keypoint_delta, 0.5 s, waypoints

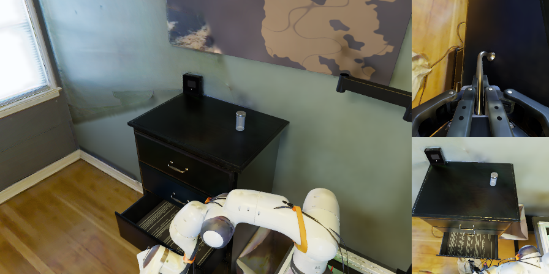R -269 1346 967, -12 58 80, 39 -72 58, 10. Camera 791, 0 55 84, 100 0 0

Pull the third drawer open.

R481505474511493507504506496
